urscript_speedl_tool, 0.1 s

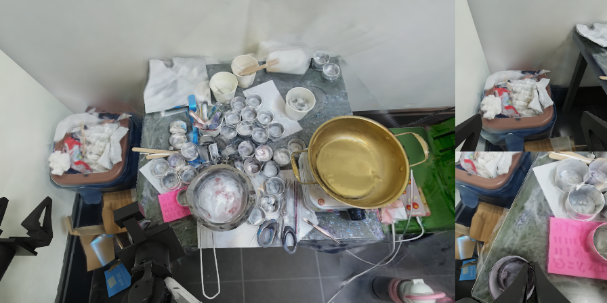R -179 561 61, -29 73 62, 91 1 41, 6. L -419 500 99, 2 32 95, 100 1 -2, 89. Camera 600, -4 93 38, 100 4 0

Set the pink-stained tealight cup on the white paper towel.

speedl(in_tool([-0.015, 0.025, 0.029, -0.08, 0.04, -0.01]), a=5) # right
rq_move(250) # right
speedl(in_tool([0.000, 0.000, 0.000, 0.00, 0.00, 0.00]), a=5) # left
rq_move(2) # left
